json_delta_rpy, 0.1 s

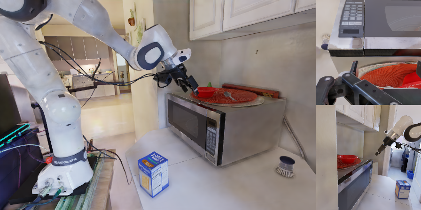R 557 89 383, 55 14 -82, -25 97 0, 88. Camera 287 -615 537, 14 95 -27, 99 -15 -4

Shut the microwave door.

{"arm": {"position": {"x": 0.0, "y": -0.3, "z": 0.7}}}
